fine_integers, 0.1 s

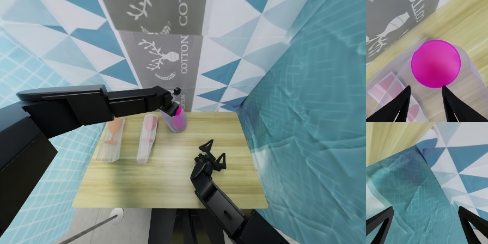R 363 -148 154, 80 -60 -5, 53 66 54, 99. L 564 93 186, 19 -13 -97, -59 -81 0, 47. Base. Camera 220 25 667, 50 0 -87, 0 -100 0
36262,-14797,15402,9256,13268,-557,9899,56380,9283,18630,29040,-9419,3388,4736,0,0,0

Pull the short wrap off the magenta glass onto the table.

34947,-16908,15395,10221,12897,-692,10000,56364,9163,18910,28992,-9468,3373,6188,-4,0,1
